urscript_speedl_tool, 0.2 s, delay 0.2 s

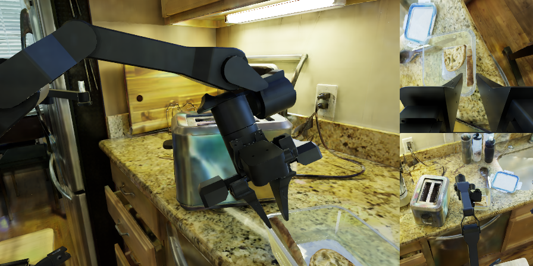R 108 239 325, 35 89 -29, -93 31 -18, 24. Camera 333, -1 30 95, 100 3 0

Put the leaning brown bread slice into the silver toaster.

speedl(in_tool([-0.002, 0.000, 0.010, 0.00, 0.00, -0.01]), a=5)
rq_move(222)
